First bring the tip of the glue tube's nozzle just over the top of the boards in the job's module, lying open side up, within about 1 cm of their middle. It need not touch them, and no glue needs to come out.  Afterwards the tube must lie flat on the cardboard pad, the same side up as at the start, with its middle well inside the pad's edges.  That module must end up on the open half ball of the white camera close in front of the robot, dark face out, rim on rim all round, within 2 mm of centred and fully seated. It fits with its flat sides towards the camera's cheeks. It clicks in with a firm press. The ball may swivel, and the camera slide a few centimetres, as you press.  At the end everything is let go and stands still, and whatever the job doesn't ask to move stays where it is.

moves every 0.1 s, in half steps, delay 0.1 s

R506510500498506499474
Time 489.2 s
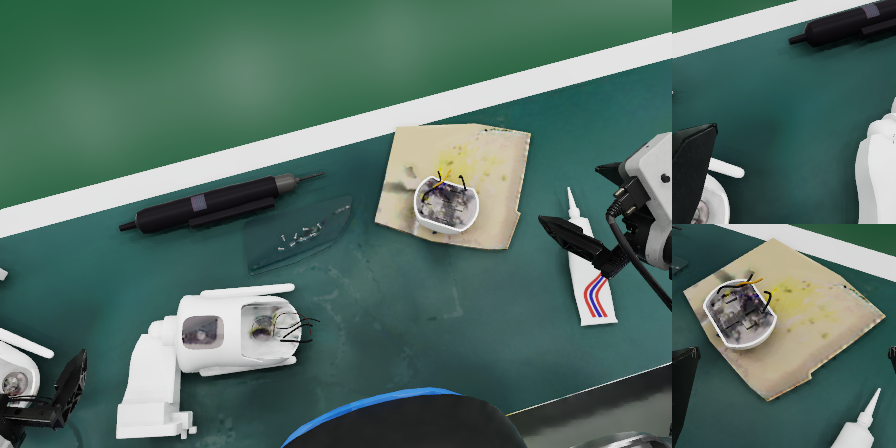C572 R557633302448561559578505563082e582625242 L428636264508560579600498492082e443633204

R513518500497512497474
R530542497491526495485
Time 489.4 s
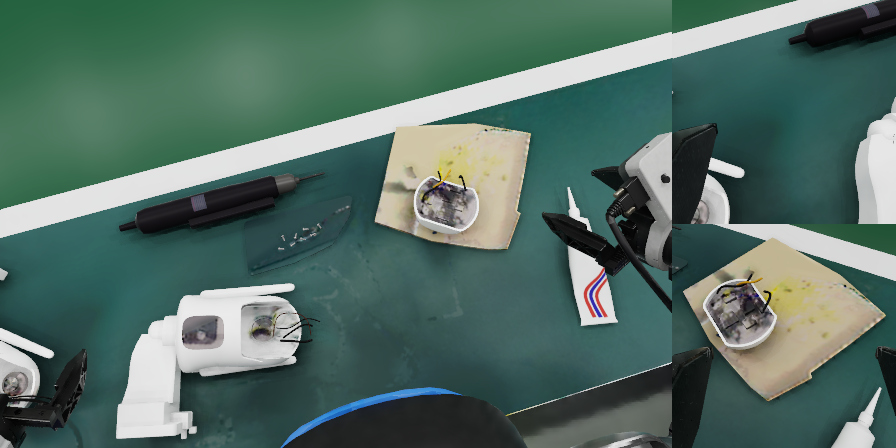C572 R557634302448561560578506562064e582626242 L428636264508560579600498492082e443633204

R543558494488536490500
R561582493483550487500
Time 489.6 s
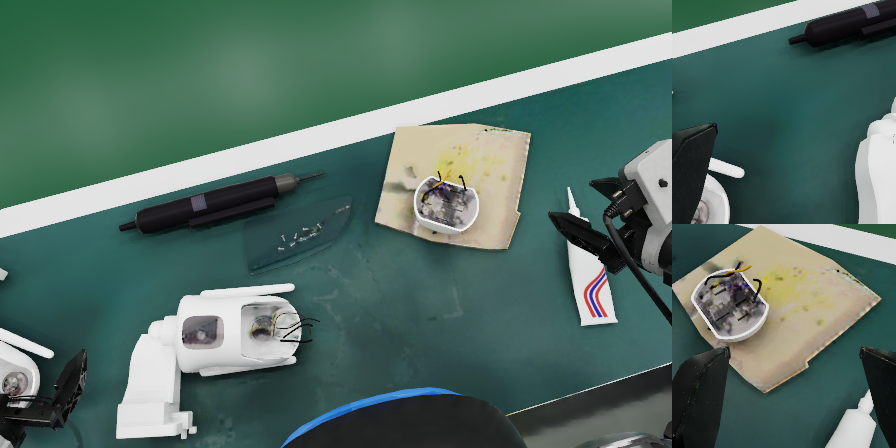C572 R559638302454564562583507555056e581628240 L428636264508560579600498492082e443633204

R569592492482558484500
R567590491481556486500
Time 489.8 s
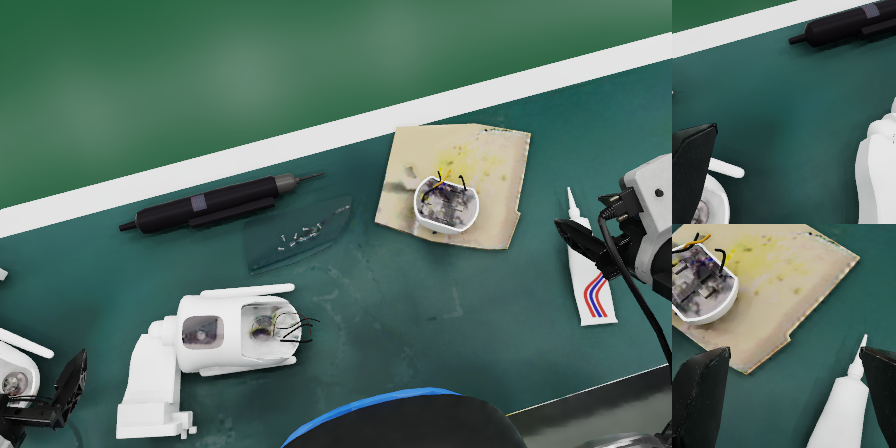C572 R564645301465568565591507541056e578631238 L428636264508560579600498492082e443633204

R561580491481550486500
R545558495487536488500
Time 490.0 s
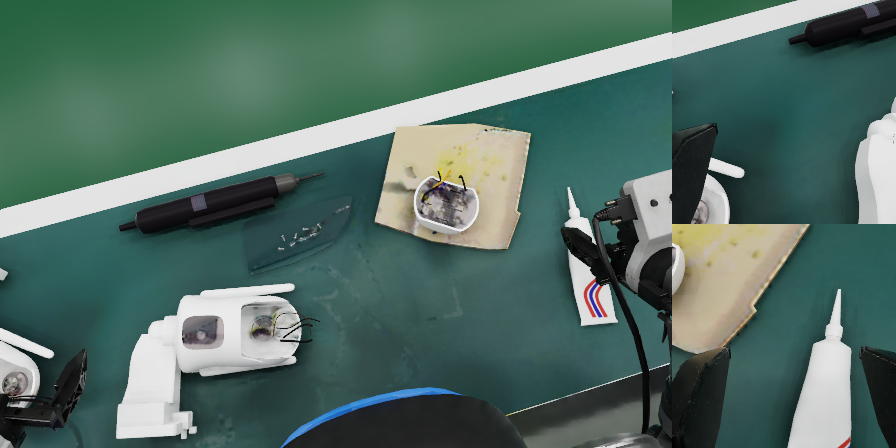C572 R570653301478573565597506525056e575634236 L428636264508560579600498492082e443633204

R533540495490524491500
R518518497495512494500
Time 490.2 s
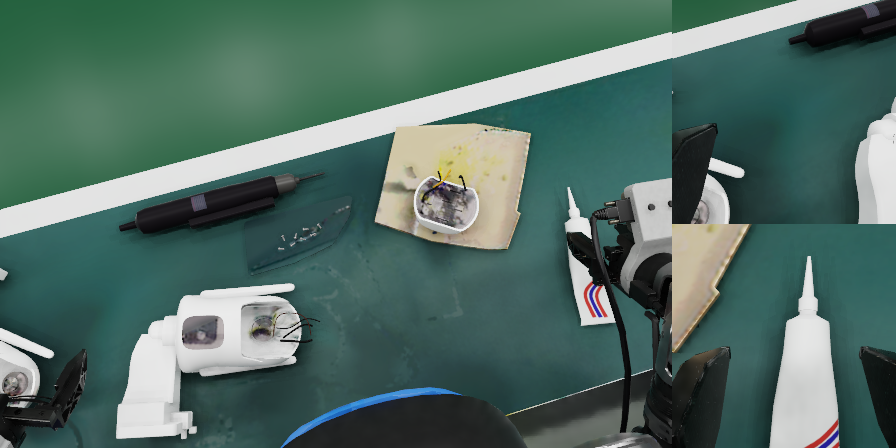C572 R573658300487576564599504515056e573636236 L428636264508560579600498492082e443633204

R508506500499504496500
hold
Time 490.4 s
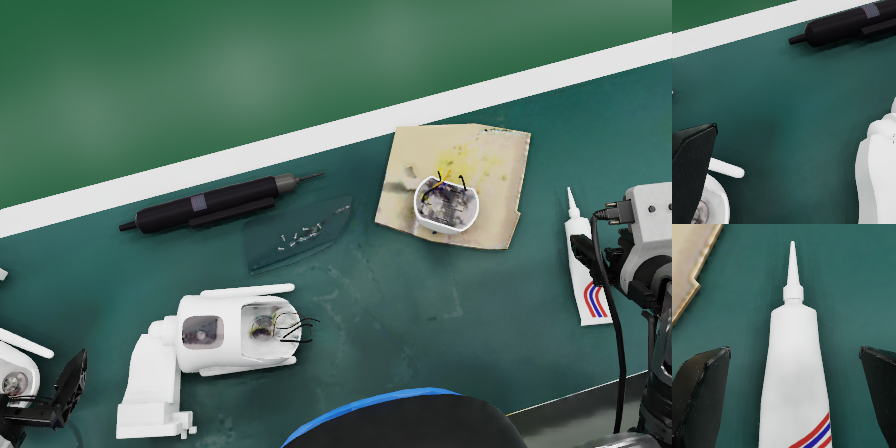C572 R575660300490577563599503511056e573636236 L428636264508560579600498492082e443633204

hold
hold
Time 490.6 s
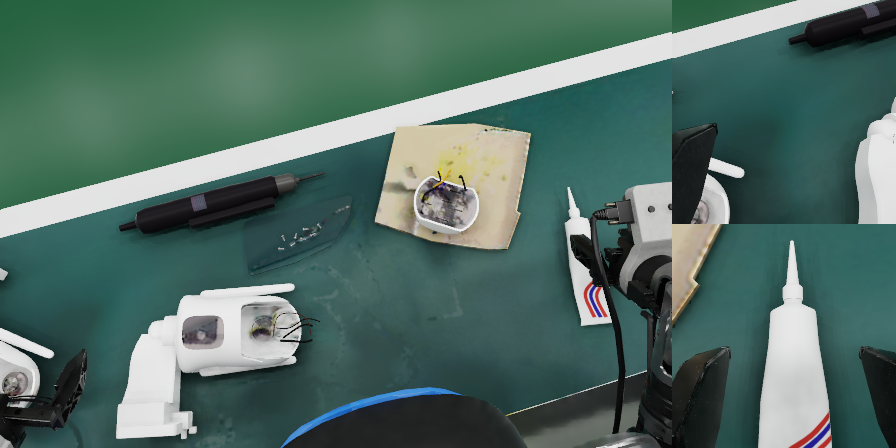C572 R575660300491577563599503511056e573636236 L428636264508560579600498492082e443633204

hold
R501510502
R501520504
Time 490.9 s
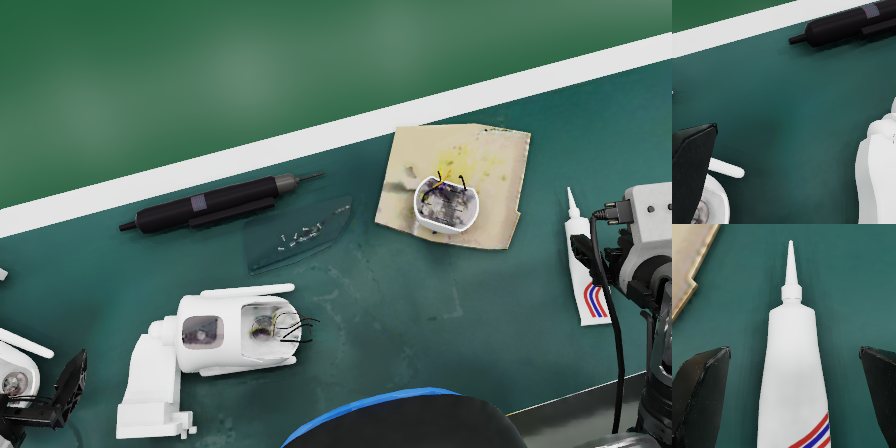C572 R575660300491577563599502511056e572636236 L428636264508560579600498492082e443633204

R500542506
R502556509
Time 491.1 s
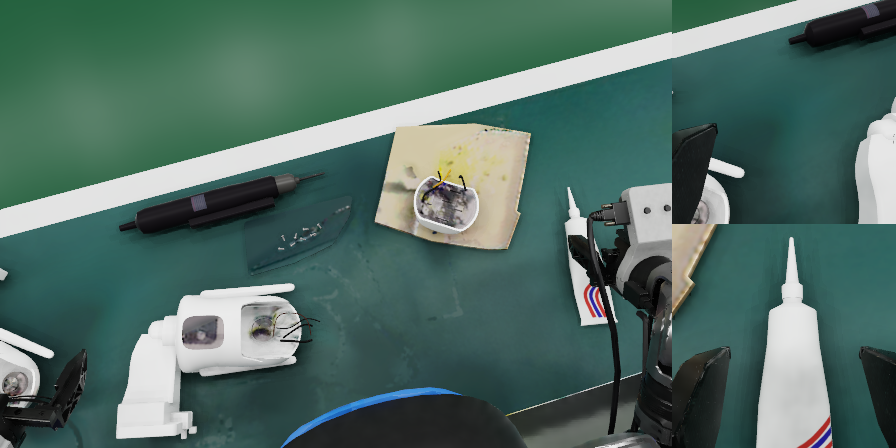C572 R575662300491577563599502511056e571637235 L428636264508560579600498492082e443633204

R501552511
R502540509
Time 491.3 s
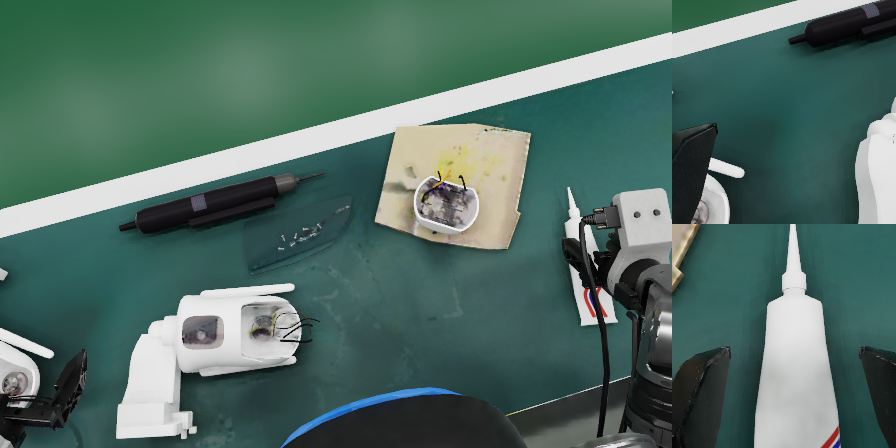C572 R575667301491577563599503511056e570638234 L428636264508560579600498492082e443633204

R500526506501496498500
R498522506
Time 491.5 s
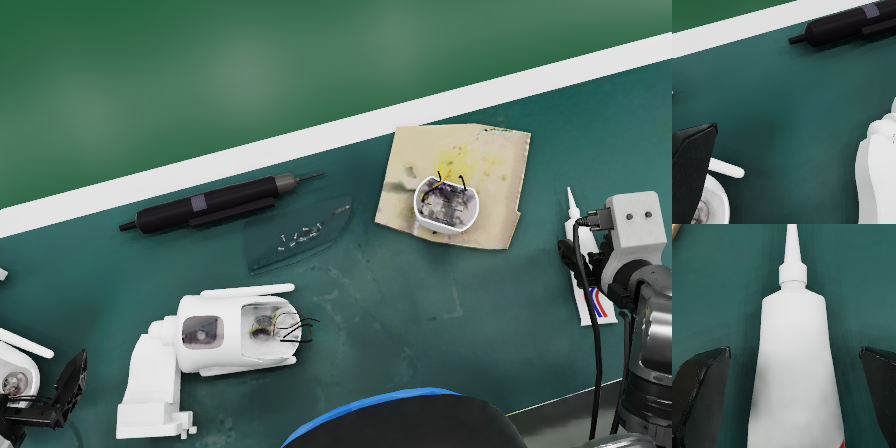C572 R575671301491577563599502511056e569639234 L428636264508560579600498492082e443633204

R499512504500498500460
R499506502500500500460
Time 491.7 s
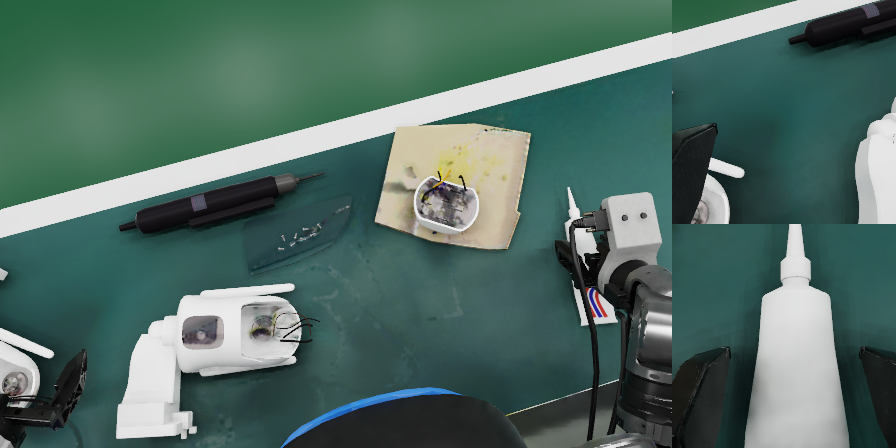C572 R575672302491577563599502512049e569639234 L428636264508560579600498492082e443633204

R499500502500500500460
R499500502500500500467
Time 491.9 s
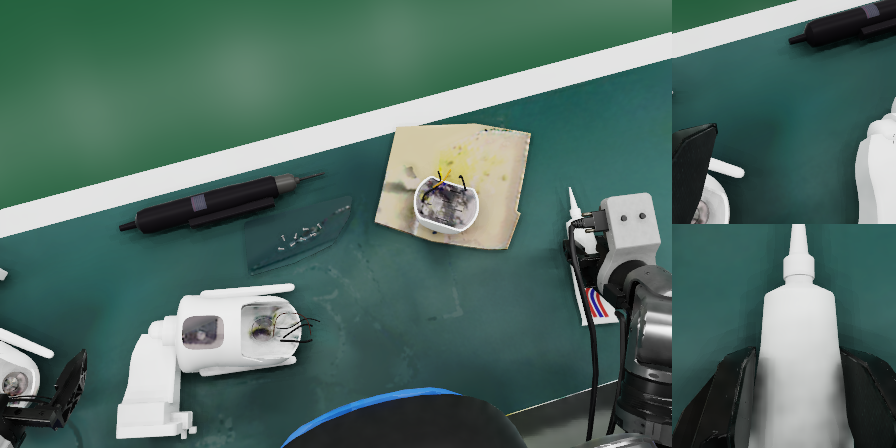C572 R575673302491577563599502512034e569639234 L428636264508560579600498492082e443633204

R498500501500500500467
R498500501500500500467
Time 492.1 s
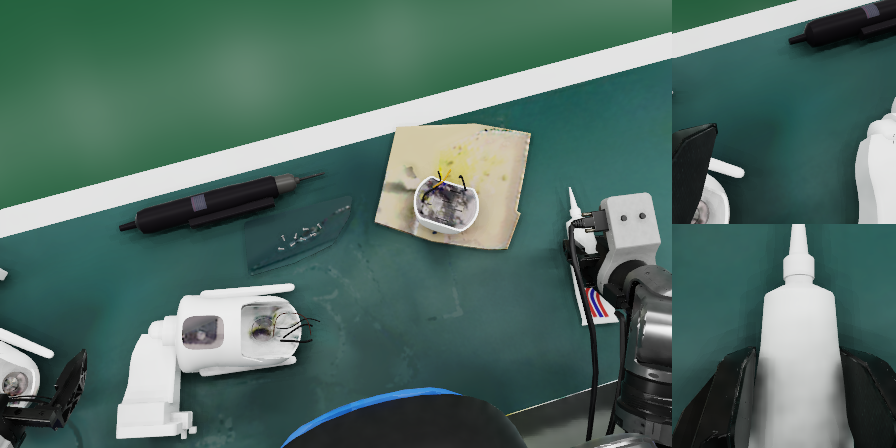C572 R575673302491577563599502512034e569639234 L428636264508560579600498492082e443633204

R498486499
R498472499
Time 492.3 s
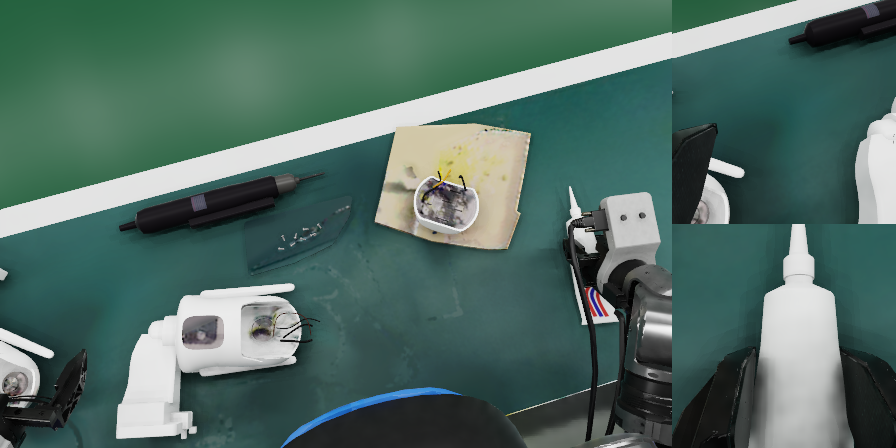C572 R575673302491577563599502512034e569639234 L428636264508560579600498492082e443633204

R483446501495486496490
R468426503488474492490
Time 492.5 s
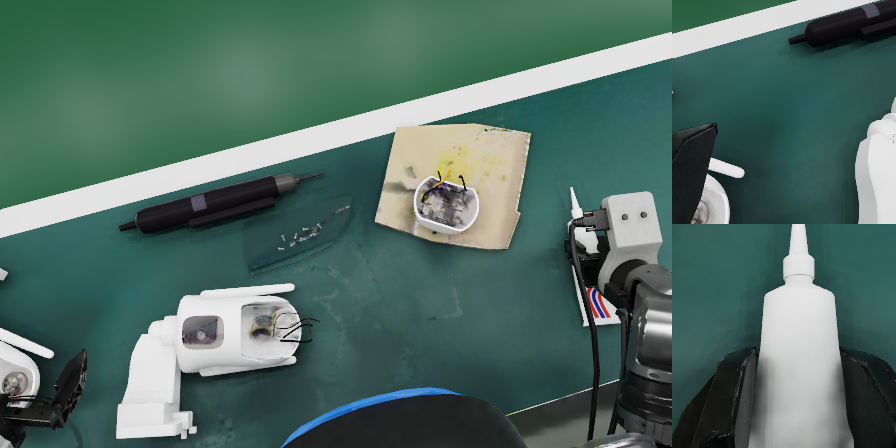C572 R576670302492578562599501512034e570638235 L428636264508560579600498492082e443633204

R434430499472454488490
R407450491461440484490
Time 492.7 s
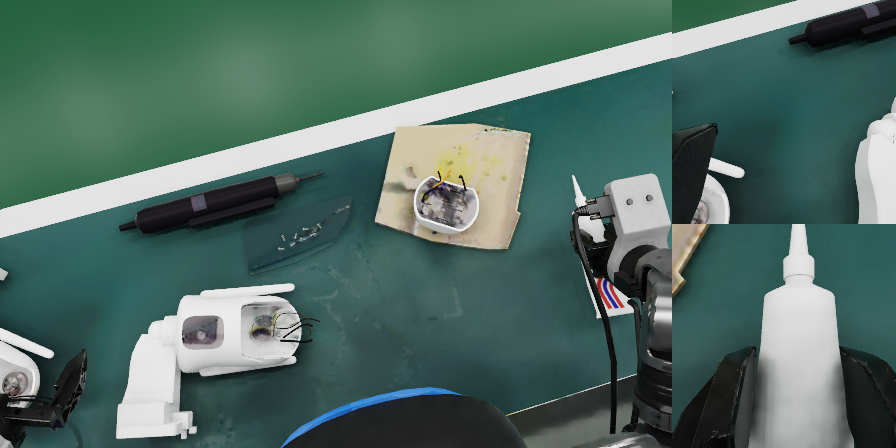C572 R572661303489582557597496525034e576633241 L428636264508560579600498492082e443633204

R396470485452430479490
R389482479447428482490e527368611
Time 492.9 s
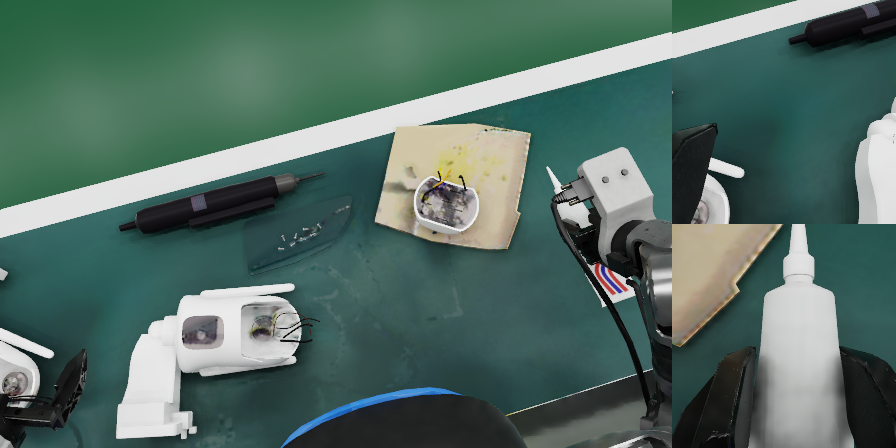C572 R564656305487588545588490546034e580623250 L428636264508560579600498492082e443633204

R395492473446438486490
R415500470450446485490
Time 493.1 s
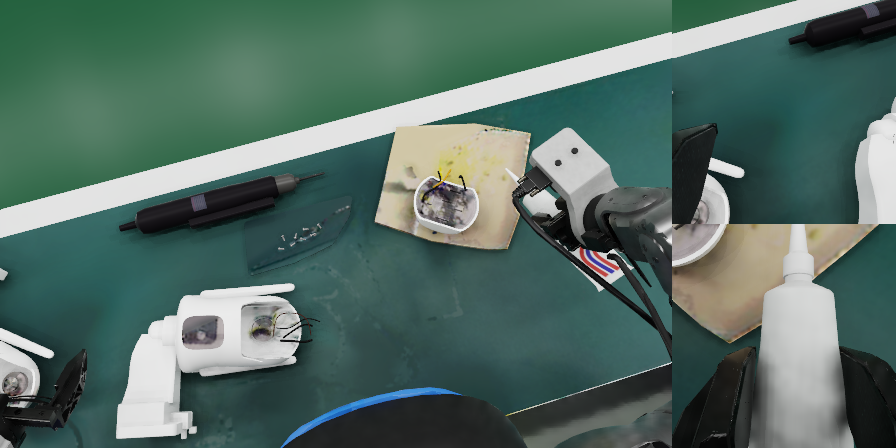C572 R556654304483593534579492560034e581615258 L428636264508560579600498492082e443633204

R448510472462464488490
R474510475470476489490
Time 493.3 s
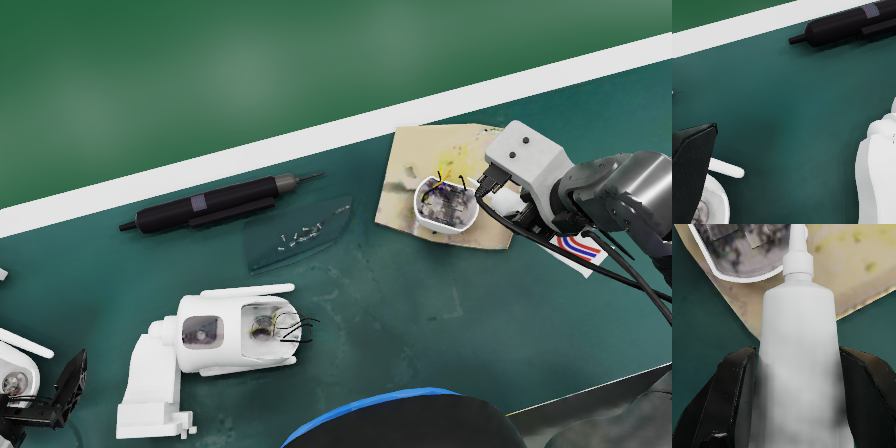C572 R548653303483596520568497574034e579608266 L428636264508560579600498492082e443633204

R492508485483490493490
R500500500495498496490
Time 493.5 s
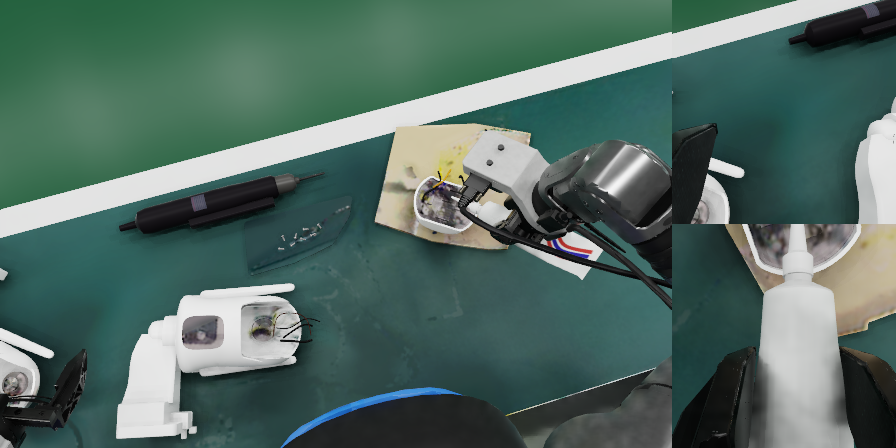C572 R546654300485598510562502579034e577606269 L428636264508560579600498492082e443633204

R503498503
R500494506
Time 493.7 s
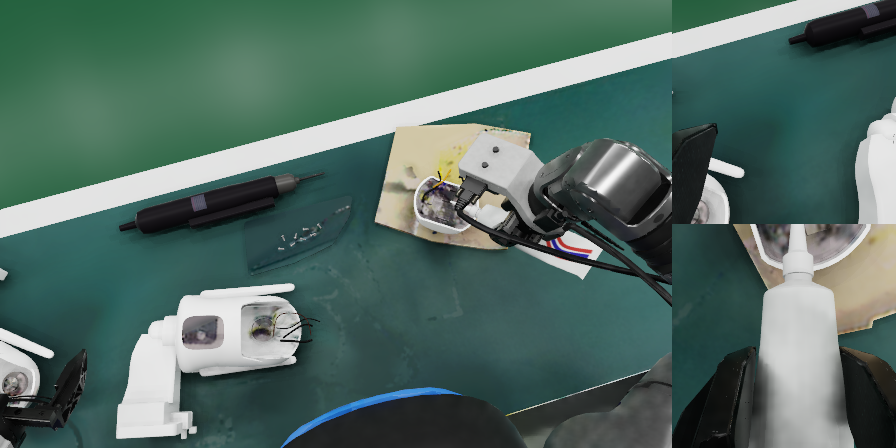C572 R546655299486599508561502579034e576605270 L428636264508560579600498492082e443633204

R500492508
R500492508
